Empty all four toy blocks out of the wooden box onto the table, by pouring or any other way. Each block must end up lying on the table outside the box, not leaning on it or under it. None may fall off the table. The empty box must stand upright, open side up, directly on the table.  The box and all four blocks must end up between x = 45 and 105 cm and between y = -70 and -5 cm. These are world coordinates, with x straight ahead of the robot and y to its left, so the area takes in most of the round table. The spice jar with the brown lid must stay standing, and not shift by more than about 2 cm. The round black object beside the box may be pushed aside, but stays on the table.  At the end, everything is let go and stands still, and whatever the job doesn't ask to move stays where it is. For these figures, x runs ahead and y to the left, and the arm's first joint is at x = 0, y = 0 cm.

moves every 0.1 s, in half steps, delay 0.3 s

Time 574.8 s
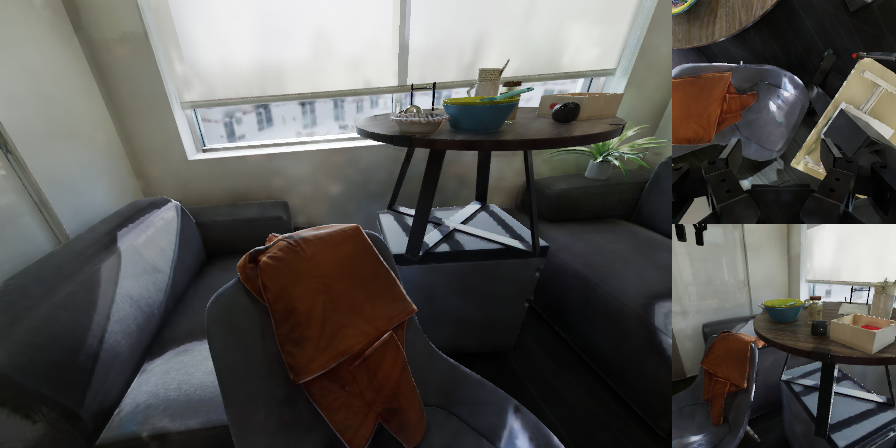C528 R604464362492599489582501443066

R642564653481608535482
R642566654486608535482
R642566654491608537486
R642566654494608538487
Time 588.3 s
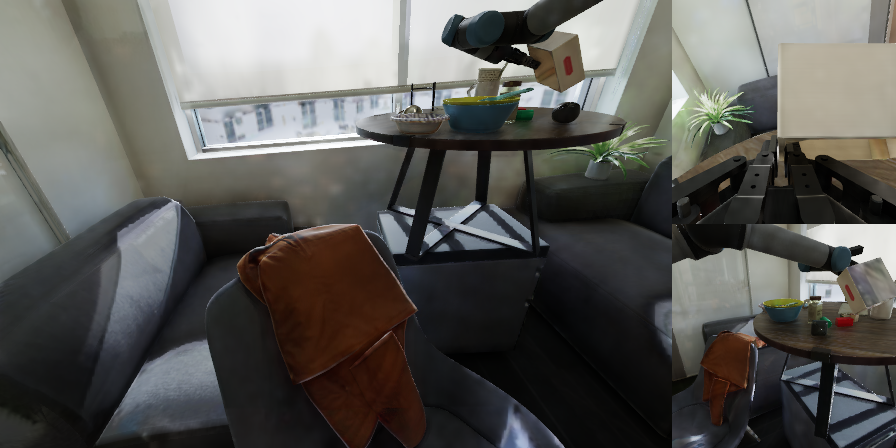C528 R655498495593536502494520402006

R562504495497488603495
R565496494499490615495
R567488493501492621495
R566480489503496624495
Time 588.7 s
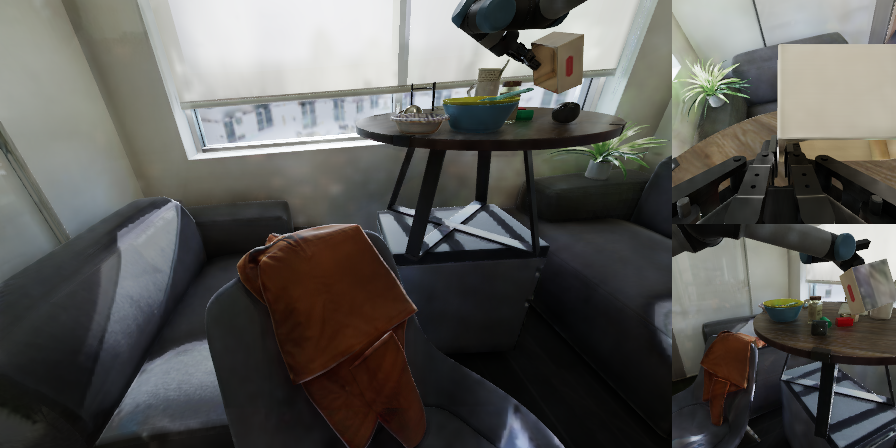C528 R656499495583556504494517402006

R564474486505500625495
R562476482508502626495
R562482482510506626495
R560494481513508627495
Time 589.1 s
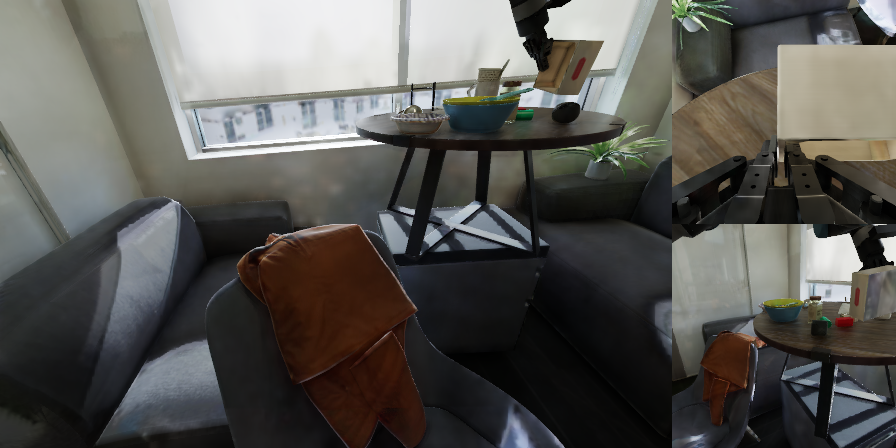C528 R662500495546589505491511401006

R560506483514510626495
R560530483516512625495
R560546483517514627495
R560568483518516620495
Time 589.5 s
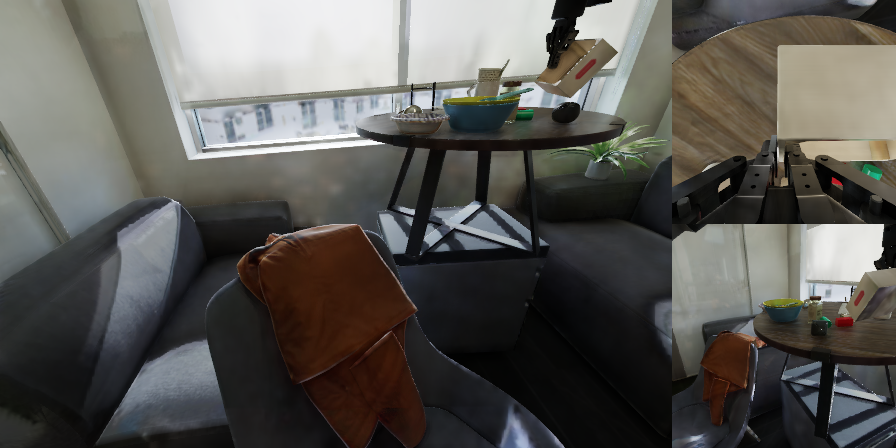C528 R667499493495600508485507401006

R560586483518516615495
R553592486516516592495
R548592489513514571495
R539578493510510546495
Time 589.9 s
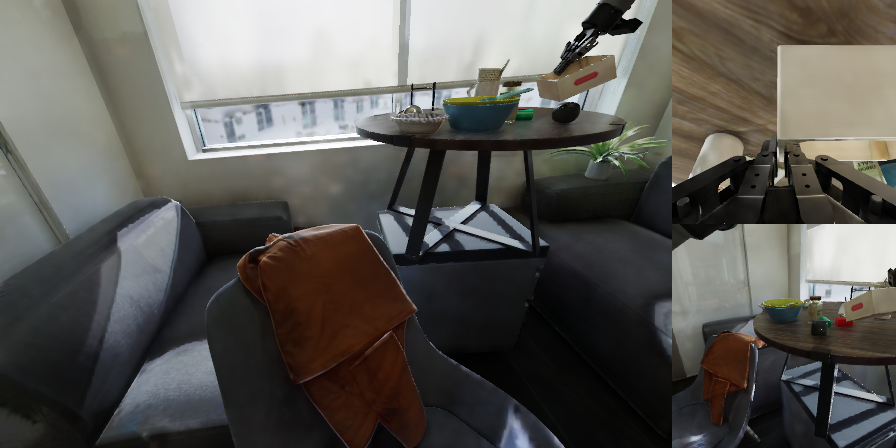C528 R672505490447584514479502402006

R532564494506508528495
R526544494503506516495
R522528496502504508495
R520518495
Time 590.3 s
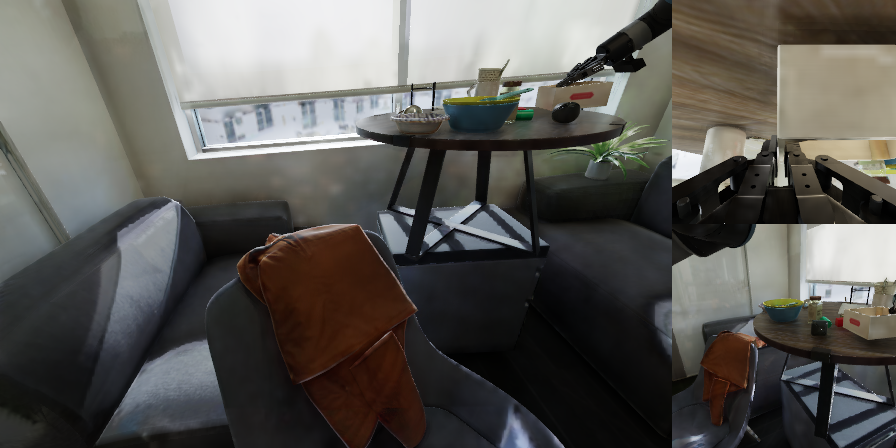C528 R675515489424562521474500403006

R520512495
R518506496
R520504495
R518502496
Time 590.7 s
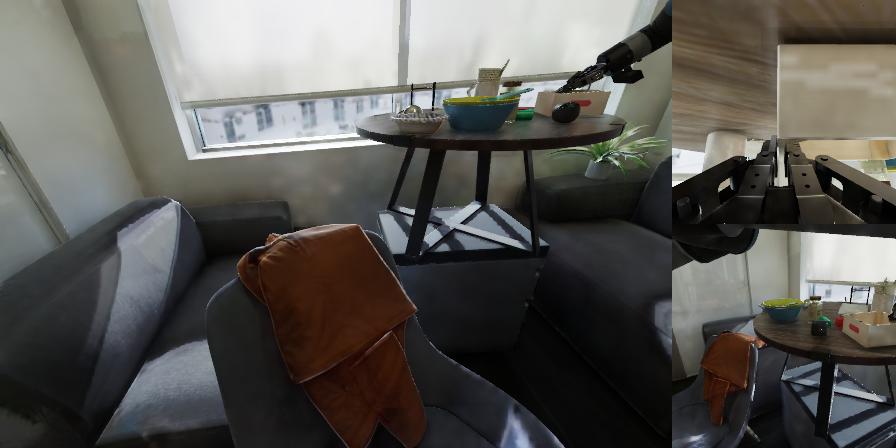C528 R676519489421558522473500404006

R514502498
R508502498
hold
hold
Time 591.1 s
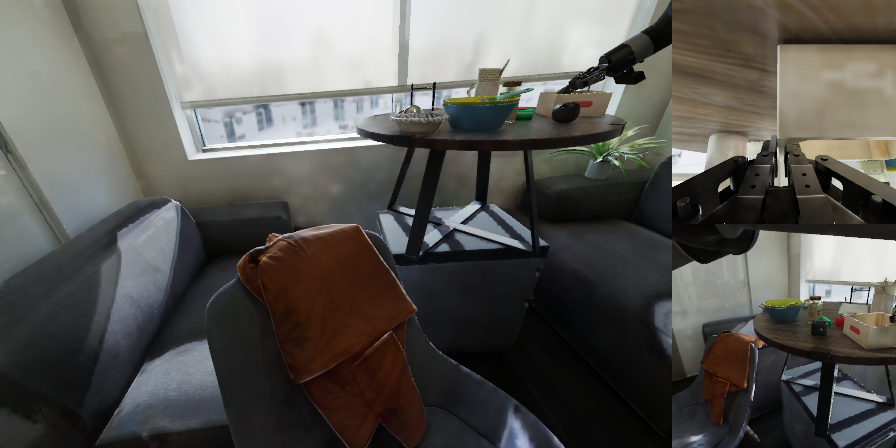C528 R677520489421557522473500404006

hold
R496500502
R496500502
R496500502
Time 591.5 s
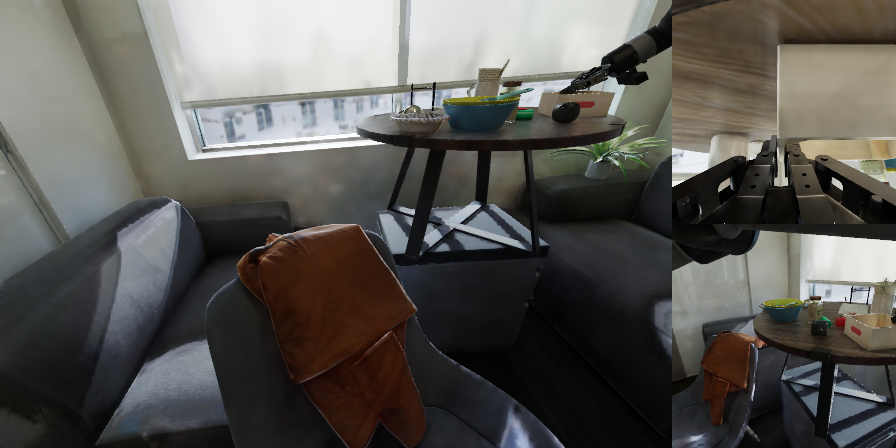C528 R679520489421557523472500404006

R496498502
R496498502
R496498500
R496498500
R496500500
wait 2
R496498502
R496498502
R496496502
R496496502
R498498501500500500525
R498498501500500500525
R500498500500500500525
R500496500502500499525
R504488498502500499513
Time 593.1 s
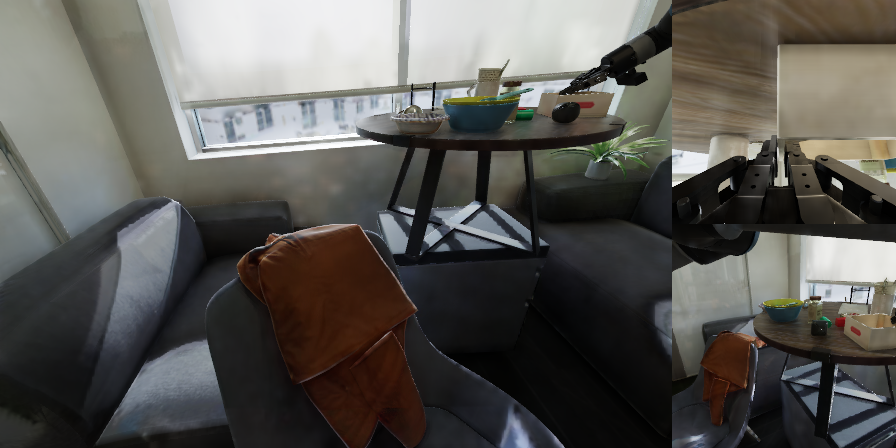C528 R678520489421557523472499404006

R505482497
R514458491
R522438485
R528414469
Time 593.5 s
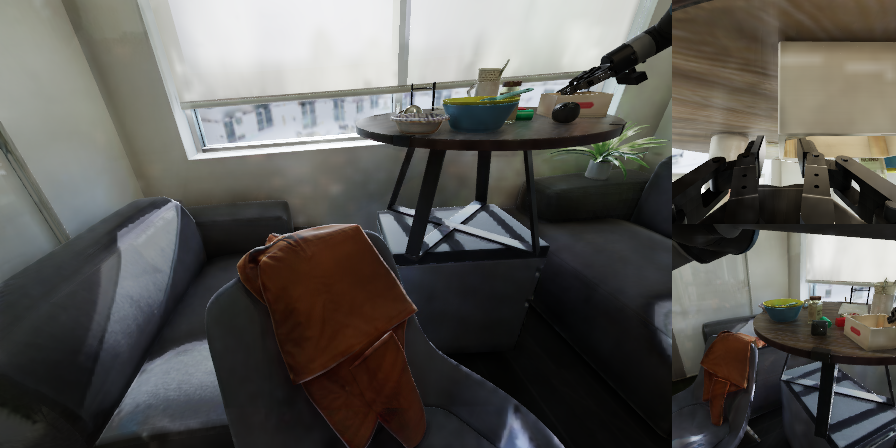C528 R678520489421557523472500404030

R534396455
R535396442
R535400433
R530422437
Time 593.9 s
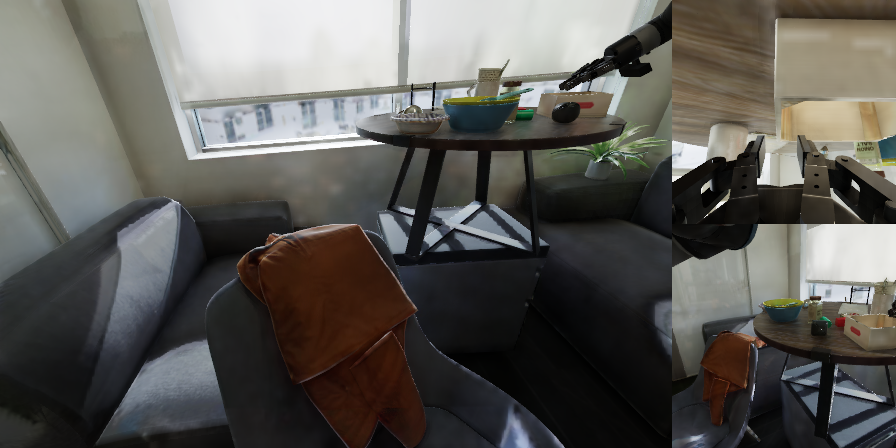C528 R678513488421557523473500404030

R525442444
R523464459
R520480473
R520492482
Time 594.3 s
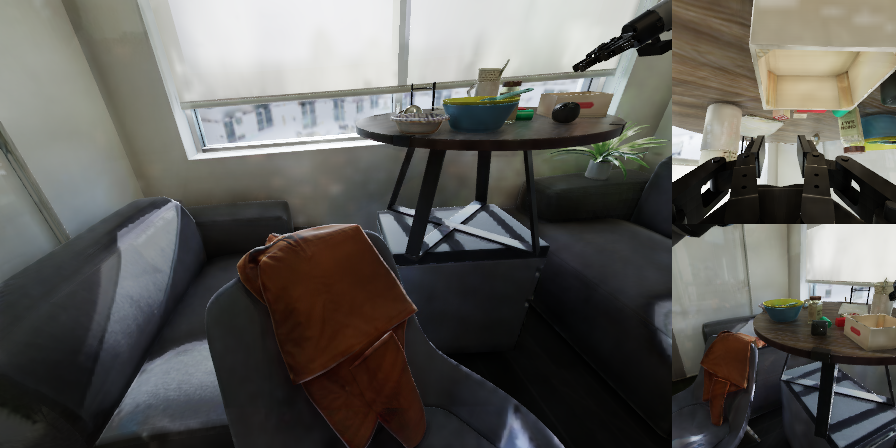C528 R680501481421557523473501404030

R521498488
R520502491
R520502491
R517502494
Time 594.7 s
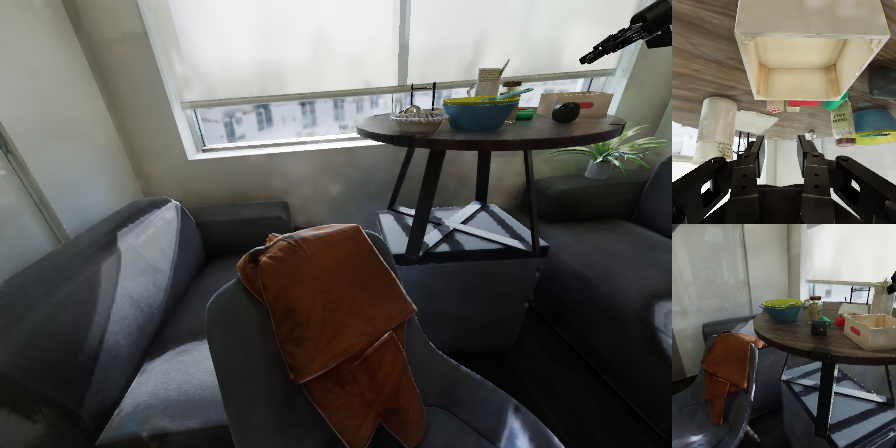C528 R681497478421557523473501404030

R513502494
R507502497
hold
hold
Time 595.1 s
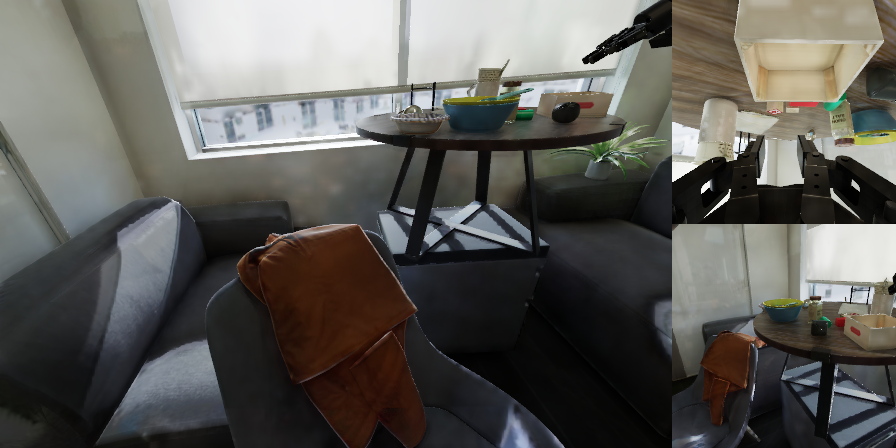C528 R682497477421557523472500404030

hold
R496498502
R497498504
R497498504
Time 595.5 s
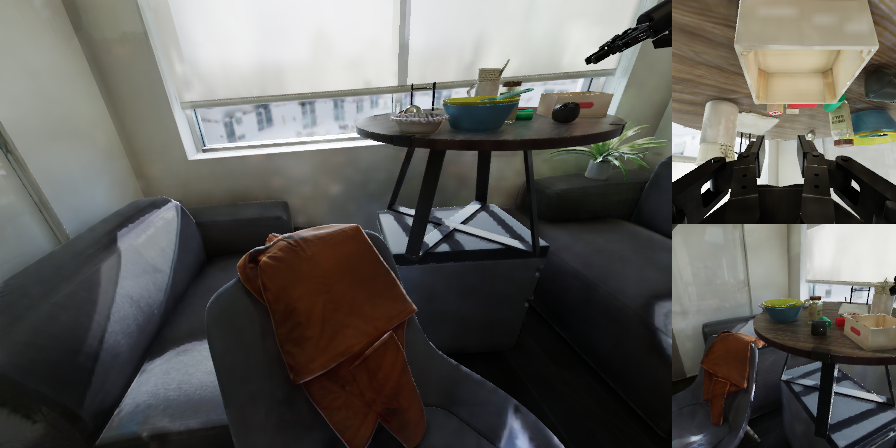C528 R684497477421557523472500404030

R497498504
R496500502
R496502502
R496502502
R496502502
R496502502
R496504500
R496504500
R496504500
R496504500
R496504500
R496504500
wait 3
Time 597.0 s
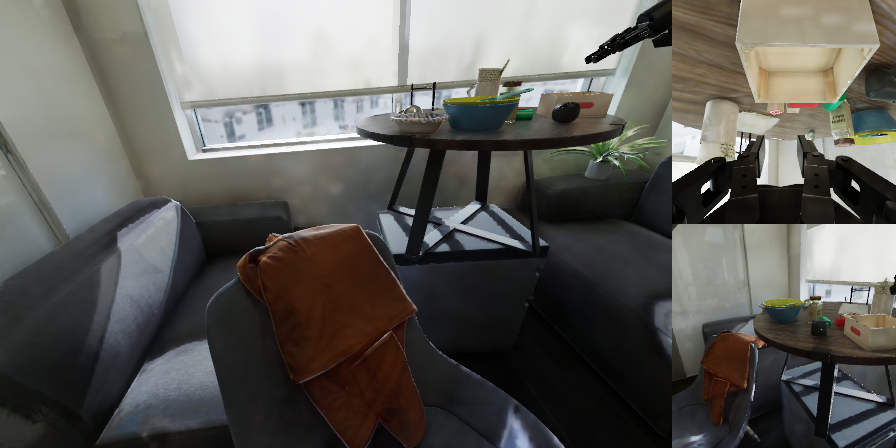C528 R683497477422557523472500404030

hold
hold
hold
hold
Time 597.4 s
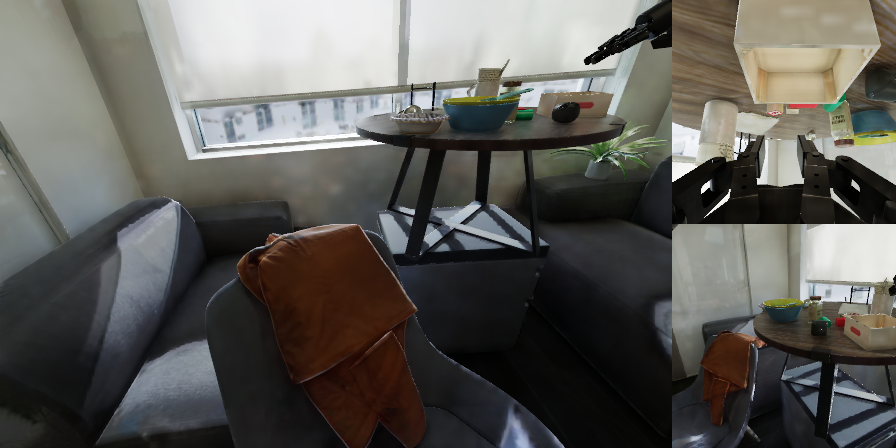C528 R683498477421557523472500404030

hold
hold
hold
hold
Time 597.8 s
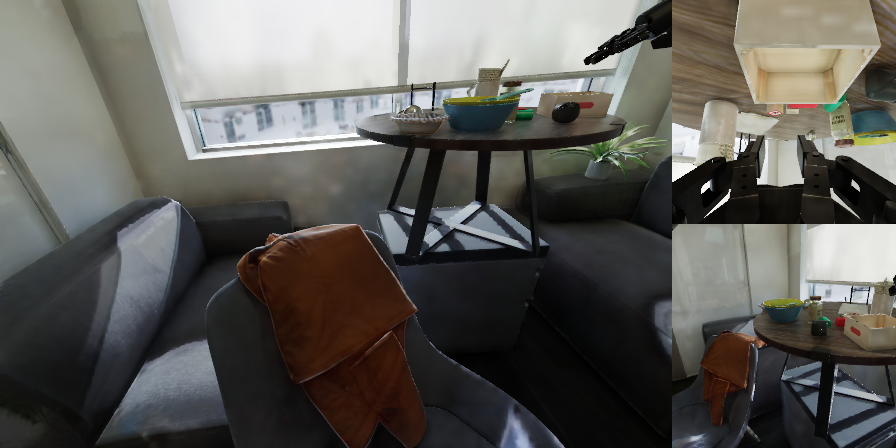C528 R683498477421557523472500404030

done
